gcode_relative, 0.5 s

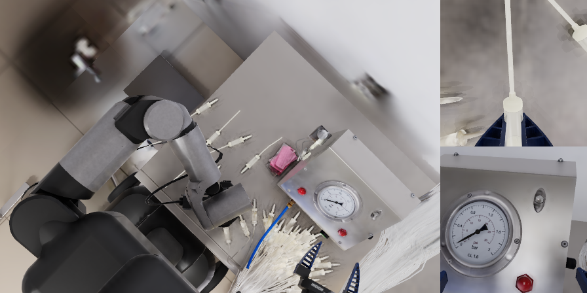R 338 -326 210, 93 25 -28, 26 -97 -1, 102. L 232 -38 56, 0 -4 -100, 71 70 -3, 11. Camera 287 50 1232, 4 3 -100, 70 -71 1

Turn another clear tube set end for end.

T2 G91 G1 X0.3 Y-0.1 Z0.3 A1.5 B-2.5 C-58.6 S7.1
